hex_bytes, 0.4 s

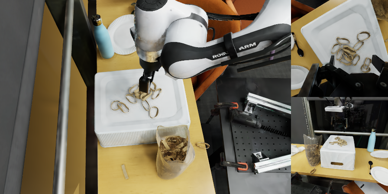R 14 709 411, 1 100 -2, -35 -2 -94, 89. Camera 985, -1 90 44, 100 1 0

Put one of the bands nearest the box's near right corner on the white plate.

8807889257F97FE9BC000
